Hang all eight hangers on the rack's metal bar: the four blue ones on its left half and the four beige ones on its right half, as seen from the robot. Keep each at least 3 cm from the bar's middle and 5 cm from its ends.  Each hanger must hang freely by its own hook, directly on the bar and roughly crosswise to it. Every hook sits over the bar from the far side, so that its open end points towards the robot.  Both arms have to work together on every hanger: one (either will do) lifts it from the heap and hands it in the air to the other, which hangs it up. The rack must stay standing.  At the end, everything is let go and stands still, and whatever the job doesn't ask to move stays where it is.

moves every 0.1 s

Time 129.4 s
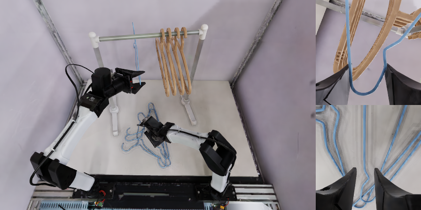C556 R499730342472591531574500567028 L486636381562523575495406534049

R495497503 L497485499508499502490
R497499501 L497486499508499502490
L496486499508498502490
L496486499508498502490
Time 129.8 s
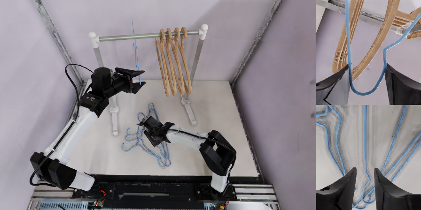C556 R498729343471590532575500567028 L486635381562523575495406533049

L496487499507499502490
L497487499507499503490
L497488498507499503490
L496488499507499503490
L496488499507499503490
L497488499507499503490
L496488499507499503490
L496488499507499503490
L496488499507499503490
L496488499507498503490
L496488499507498503490
